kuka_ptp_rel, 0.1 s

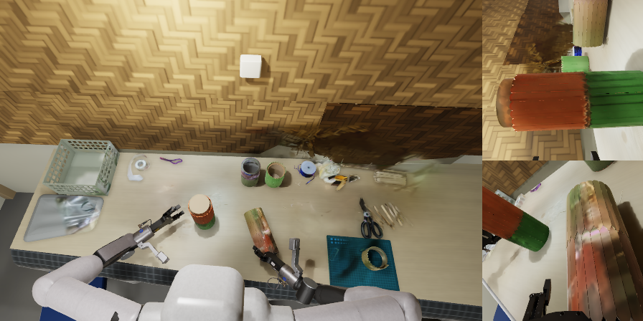R joints 51 79 -126 -119 98 -35 10, 266 -139 75, 63 66 -41, 24 -66 -71, 45. L joints -44 68 101 -82 39 -15 58, 405 219 135, 64 -77 0, 0 0 -100, 70. Camera 52 -47 1259, 48 0 -88, 3 -100 2

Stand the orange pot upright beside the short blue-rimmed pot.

R: PTP_REL {A1 0.03, A2 -0.38, A3 0.11, A4 0.19, A5 0.18, A6 -0.01, A7 -0.13}
R: GRIP(46.0)
